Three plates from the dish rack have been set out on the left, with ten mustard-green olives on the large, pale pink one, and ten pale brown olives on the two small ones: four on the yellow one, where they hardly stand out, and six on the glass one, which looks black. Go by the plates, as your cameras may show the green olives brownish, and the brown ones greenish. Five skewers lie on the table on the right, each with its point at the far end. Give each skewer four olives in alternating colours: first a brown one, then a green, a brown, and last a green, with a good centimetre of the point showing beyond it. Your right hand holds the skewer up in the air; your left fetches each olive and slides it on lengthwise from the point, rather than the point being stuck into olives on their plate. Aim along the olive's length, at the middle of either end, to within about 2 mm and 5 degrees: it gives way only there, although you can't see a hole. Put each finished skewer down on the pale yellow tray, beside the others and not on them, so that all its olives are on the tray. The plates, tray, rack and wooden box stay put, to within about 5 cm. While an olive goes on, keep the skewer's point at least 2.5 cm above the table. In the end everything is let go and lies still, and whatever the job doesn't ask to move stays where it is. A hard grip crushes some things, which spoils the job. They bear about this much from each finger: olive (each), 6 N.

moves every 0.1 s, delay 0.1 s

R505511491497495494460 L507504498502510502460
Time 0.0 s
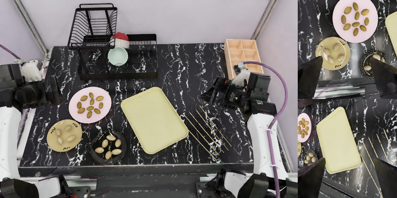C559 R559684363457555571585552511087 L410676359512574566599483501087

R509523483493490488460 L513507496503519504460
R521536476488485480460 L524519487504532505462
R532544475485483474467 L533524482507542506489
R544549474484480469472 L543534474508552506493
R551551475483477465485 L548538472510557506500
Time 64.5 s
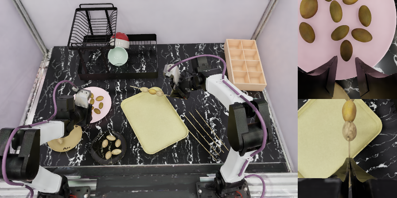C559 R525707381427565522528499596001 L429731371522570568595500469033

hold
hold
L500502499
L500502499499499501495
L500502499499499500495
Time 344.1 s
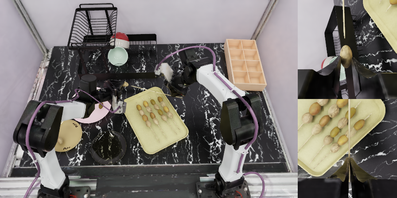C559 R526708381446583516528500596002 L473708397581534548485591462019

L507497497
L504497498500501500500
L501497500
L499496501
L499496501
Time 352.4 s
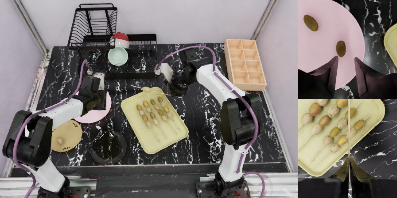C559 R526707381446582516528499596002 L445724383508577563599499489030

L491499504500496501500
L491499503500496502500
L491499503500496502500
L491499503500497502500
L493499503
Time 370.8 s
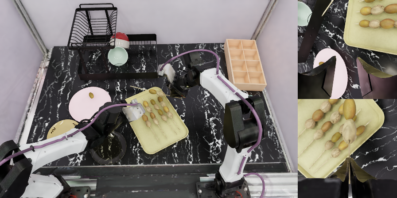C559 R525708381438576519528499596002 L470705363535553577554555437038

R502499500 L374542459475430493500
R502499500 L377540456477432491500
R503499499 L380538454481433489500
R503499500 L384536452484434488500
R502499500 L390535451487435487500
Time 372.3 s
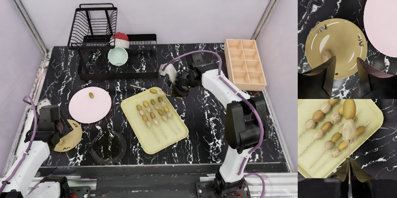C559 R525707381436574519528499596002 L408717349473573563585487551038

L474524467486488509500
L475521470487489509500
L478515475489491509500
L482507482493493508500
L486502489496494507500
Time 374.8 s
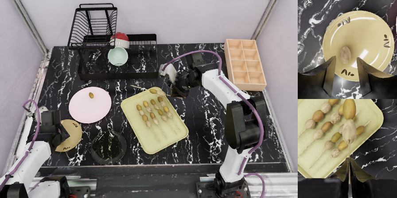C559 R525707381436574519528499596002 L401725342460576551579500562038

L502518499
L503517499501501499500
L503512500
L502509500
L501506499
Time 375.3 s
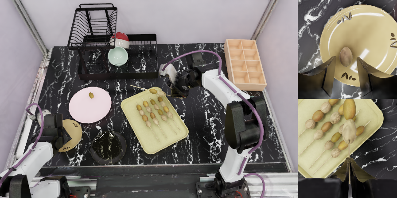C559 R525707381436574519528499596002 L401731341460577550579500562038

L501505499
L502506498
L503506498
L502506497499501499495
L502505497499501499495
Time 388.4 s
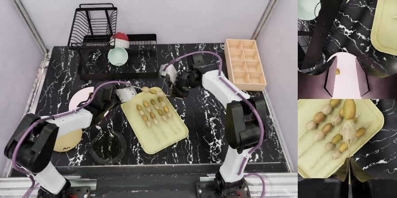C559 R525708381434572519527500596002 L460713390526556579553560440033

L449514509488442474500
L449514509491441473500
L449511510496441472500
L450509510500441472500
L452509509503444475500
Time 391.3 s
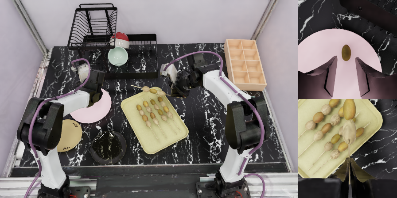C559 R525707381433572520527499596002 L429723398461562568587500550033

L501516500
L500518499
L500520497
L500519496500499500500
L500518496
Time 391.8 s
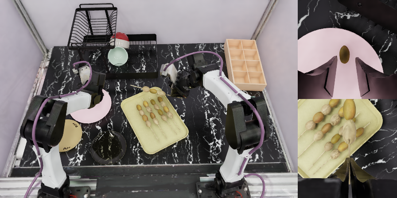C559 R525707381433572520527499596002 L430728399461562568587499550033

L500514496
L500511496
L500508496
L500506497
L500506496
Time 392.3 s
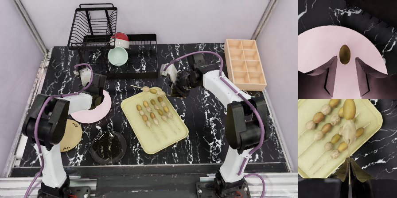C559 R525707381433572520527499596002 L430731399461562568587500550033

L500507496
L500506496500500500495
L501504498500500500495
L501501500500500500495
L502499501500500500495
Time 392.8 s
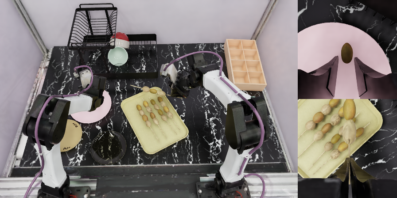C559 R525707381433572520527499596002 L429732398461562568587500550029

L501499500500500500495
L501499500500500500495
L500499500500500500495
L500499500500500500495
L500499500500500500495
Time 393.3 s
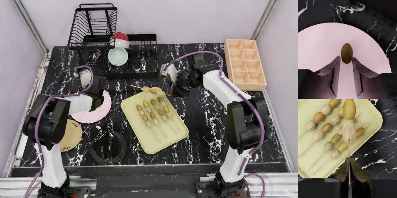C559 R525707381433572520527499596002 L429732398460562568586500551021

hold
hold
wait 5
L499499499499500501495
L499500497498500501508
L499495496
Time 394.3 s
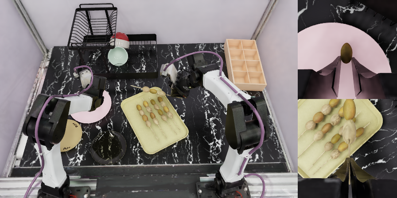C559 R525707381433572520527499596002 L429732398460562568586500551019

L499491496497501501500
L501481498497505503500
L503471501497508504500
L510462506497518508500
L517455512499527511500
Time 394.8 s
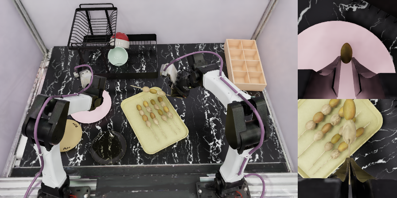C559 R525707381433572520527499596002 L428731397460563566587504549019

L526457513499540515500
L533462512499549519500
L539467511501556523500
L542472508503560526500
L545474507507563527500
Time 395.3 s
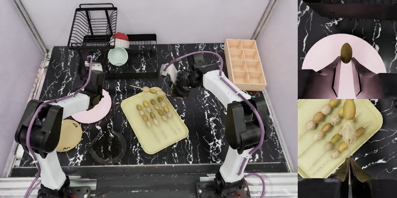C559 R525707381433572520527499596002 L435721399479560577597524508019

L547471508511565527500
L549467508517566525500
L550465506521566523500
L552464504525567520500
L552463501528567518500
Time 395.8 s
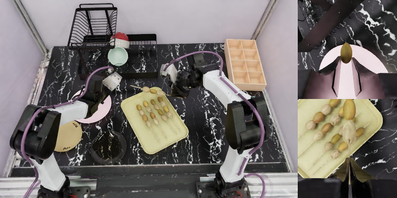C559 R525707381433572520527499596002 L447718399518555581569552450019

L549463498531567514500
L546464495533566510500
L542465494534563506500
L541468492533561503500
L539476492530554501500
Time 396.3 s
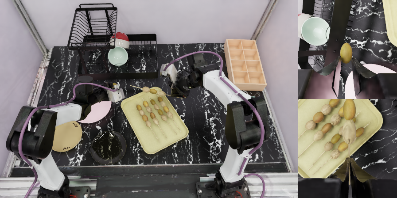C559 R525707381433572520527499596002 L459711399562542566518575436019

L536481493526548499500
L534479495523539497500
L531478495520532495500
L525481493515525495500
L520485493511519495500
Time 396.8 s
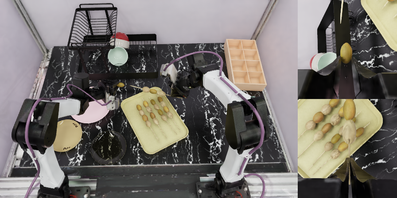C559 R525707381433572520527499596002 L468710398585531543492587452019

L515487494508514496500
L511487495506511496500
L510488496505510496500
L509488497505509496500
L508489497504508497500
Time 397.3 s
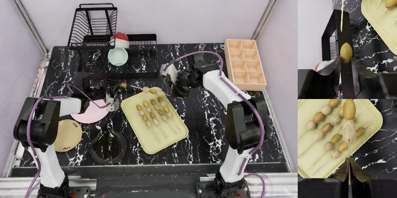C559 R525707381433572520527499596002 L470709398588529537490589456019

L508490496504508497500
L507491497504507497500
L505494496502506497500
L503497497501504498500
L501498498
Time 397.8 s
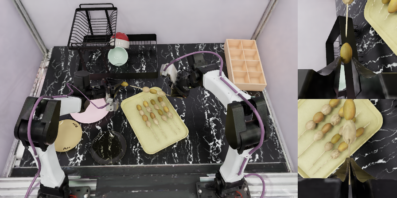C559 R525707381433572520527499596002 L472706397591525533489591460019

hold
hold
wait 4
L501501500
L503501500
L504501499500500501500
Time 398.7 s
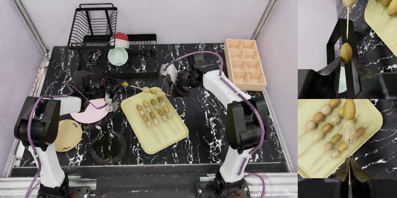C559 R525707381433572520527499596002 L472706397592524531489591461019

L506501499
L506502499
L504502499
L503502499
L503503499
L503503499
L503503499
L503503499
L502502500
L501502500
L499502500
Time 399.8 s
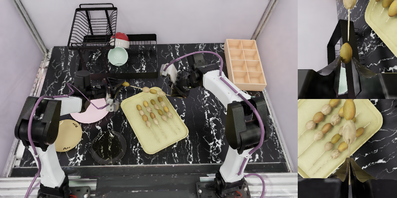C559 R525707381433572520527499596002 L473706397592524531489592461019

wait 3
L500502499
L501502498499501500500
L501502498
L502502497
L502502498
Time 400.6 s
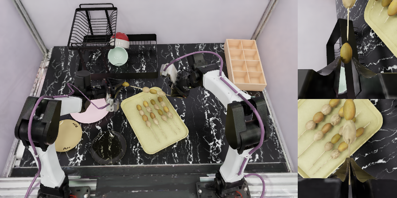C559 R525707381433572520527499596002 L473706397591525532489591461019

L502501498
L501501498
L501501498
L501501498
L501501498
L501501498
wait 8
L504501497499502500500
L507501495
L509499496500502499500
L510497497
L508496500501499498500
L507495502501497497500
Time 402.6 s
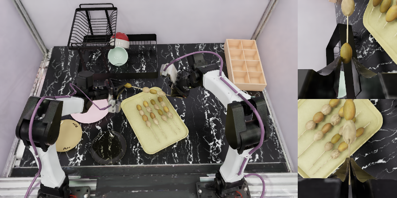C559 R525707381433572520527499596001 L476706395592525529488591461019

L508500499500496497500
L510504496499496497500
L508504497499497497500
L503502501499497498500
R499499502 L501500503
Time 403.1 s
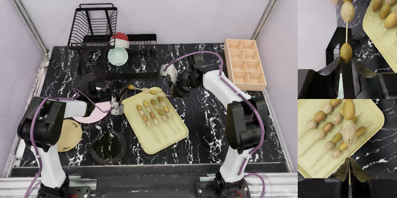C559 R525708380434572519527500596001 L479707393592523531490591461019

R499499503 L501500502
R499499503 L501500502
R499499503 L501500502
R499499502 L500500502
R499500502
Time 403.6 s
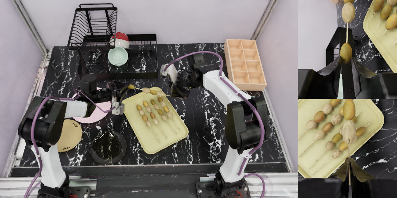C559 R525707381434572519527499596001 L479707394592522532492591460019

hold
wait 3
L500501500
L500501501500499500500
R500500500 L504500500
L508500500500498500500
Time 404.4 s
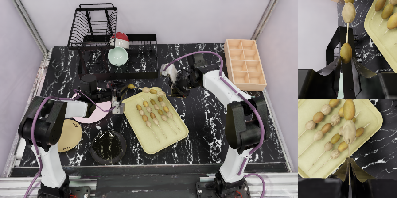C559 R525707381433572520527499596001 L479707394592522533492591460019

L516500496
L523499493500501500500
R498499499 L526498490
R496499499 L527497488500505499500
R496498500 L524496487500507498500
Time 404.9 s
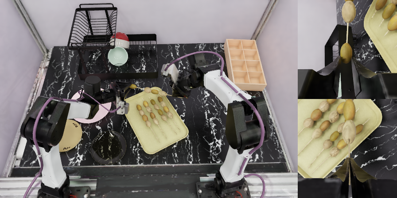C559 R527708381435573520529499596001 L482708395589524538493591459019

R494497501 L521494487501508497500
R493497501 L520493487501509497500
R493497501501499503500 L520493486501509497500
R493497501501499503500 L520493486501509497500
R494497501 L520492486501509497500
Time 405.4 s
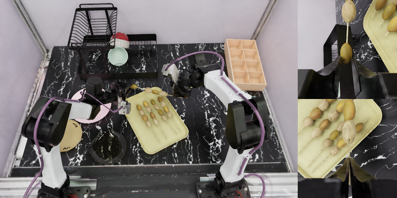C559 R528708381435574520529499596001 L482709395588525539493591458019

R494497501 L519493487502509497500
R494497500 L518493488502509498500
R496499500 L510494492501507498500
L500495498501503499500
R504501501 L496496502
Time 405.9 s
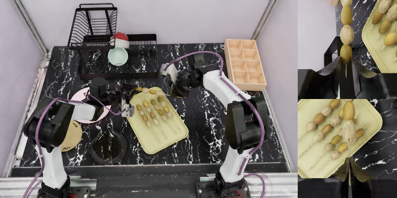C559 R525707381432571520527499596001 L488708391592523533492591459019

R504501501 L496496502
R504501501 L496496502
R504501501 L497497503
R505501501 L497497503
R505501501 L498497503
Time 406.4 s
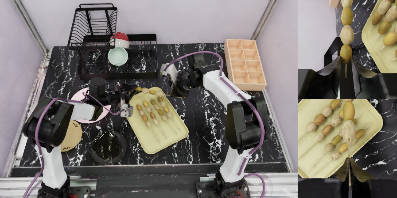C559 R525707381432571519527499596001 L488708391592522531492591459019

R505501501 L498498503
R504501501 L498498503
R504501501 L498498503
R504501501 L497497501500498500514
R504501501 L497497500500498500511
R504502501 L492499494497496501508
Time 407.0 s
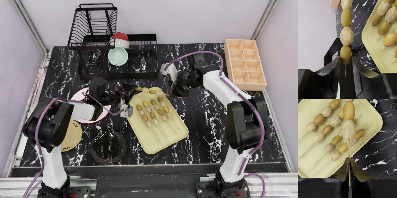C559 R525707382432570521528499596001 L489707390593522529492591459026

R503502497 L485502493495492503500
R502502499499503499500 L474506487487485506500
R500500502500506499500 L465513483479479509500
R495502499500512500500 L454516483469470511500
R491502495501517501500 L444519486461462513500
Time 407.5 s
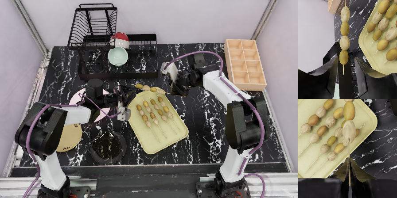C559 R525708384434571525532497595001 L487704383593524528491588453030

R483504481501522502500 L437517491455455513500
R477502473502525503500 L431518493451451512500
R474503468503528504500 L428516496448448509500
R473504469504531505500 L428509499448447506500
R474507470504533505500 L425504501449446502500
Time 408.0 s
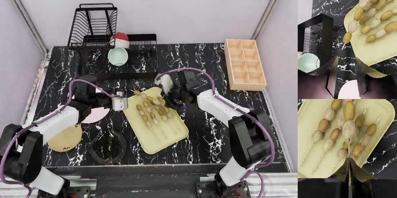C559 R518714370442573537553499585001 L473699378578546542509559420030

R475508472504535505500 L426502500451447499500
R474507472504534505500 L428501500455450497500
R474507472505534506500 L431501502460453495500
R474507473505530506500 L439506504467460496500
R475507475506527506500 L447512505473466498500
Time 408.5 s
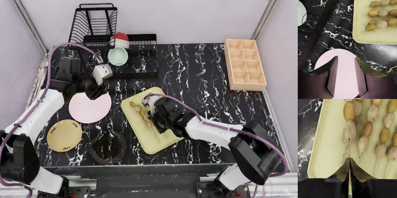C559 R505722351454573551575500566001 L454690382562561550552516416030

R479508483506522505500 L460517501480475501500
R484513490505518503500 L470516501486481504500
R495520498504515500500 L476515501490486505500
R503523502503513498500 L478513503493488506500
R508520506503510498500 L478513505495488507500
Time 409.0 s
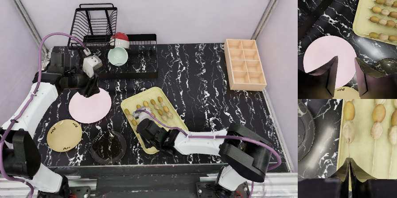C559 R495727341460569560584502554001 L448690382557566548566498425030

R508516506503508498500 L478513505495489507500
R506510506503505498500 L477513506496489507500
R505506506503504498500 L479512506496490507500
R504504505503503497500 L482509505498492507500
R505504505503503497500 L488504503499495506500
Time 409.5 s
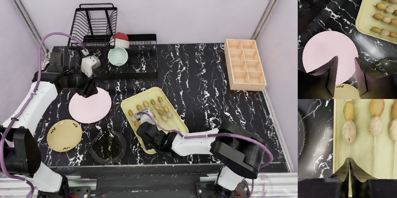C559 R496731342463570562587503549001 L444693383553569549570496429030

R506504504503503496500 L492501503501497504500
R506504504503503497500 L496500502501498503500
R506504504503503497500 L498500501
R505503503502502497500
R504502502502502497500
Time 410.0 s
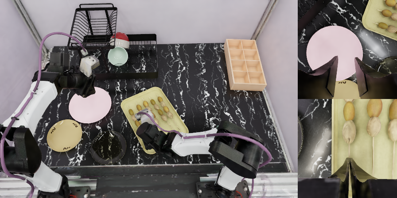C559 R497732343465569564588501547001 L442694383547572550573499432030

R503502501 L502499500
R502501500 L502499500
L502499500
L502499500
L502499500
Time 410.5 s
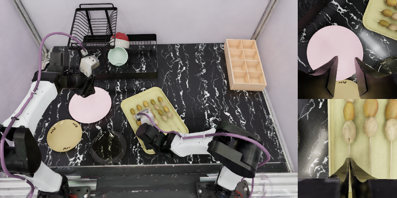C559 R498732343467568565589499546001 L441694383547572551573500432030

L502499500
L502499500
L502499500
hold
R500500499499499500517
R500500499499499500517
R500500500499499500514
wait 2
R499500498
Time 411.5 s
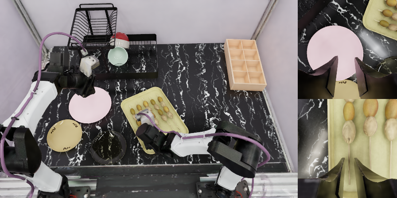C559 R498732343468569565589498546017 L441694383547572551573500432030

R498500498
R500501498
R502501498499500499500
R505500497499500498500
R507498495498500497500
